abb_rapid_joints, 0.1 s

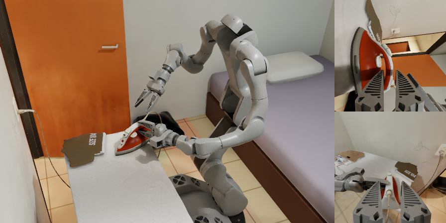R joints -75 -27 -4 -152 64 -79 -29, 479 -43 185, 71 44 -55, 52 -85 0, 74. L joints 75 23 1 -91 -95 57 -11, 508 9 101, 51 -85 -11, -3 -14 99, 42. Camera 892 1483 1237, -28 -78 -56, -94 34 0
T_ROB_R: MoveAbsJ [-74.7,-26.9,-4.0,-151.9,64.1,-79.0,-29.4], vmax, fine, tool0;
T_ROB_R: g_MoveTo 74.1;
T_ROB_L: MoveAbsJ [75.1,22.6,0.8,-91.2,-95.3,56.7,-10.7], vmax, fine, tool0;
T_ROB_L: g_MoveTo 41.7;

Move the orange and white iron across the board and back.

T_ROB_R: MoveAbsJ [-74.3,-31.2,-4.5,-151.4,69.4,-75.3,-33.2], vmax, fine, tool0;
T_ROB_R: g_MoveTo 75.3;
T_ROB_L: MoveAbsJ [74.1,21.6,1.9,-90.6,-94.3,55.8,-10.4], vmax, fine, tool0;
T_ROB_L: g_MoveTo 43.3;
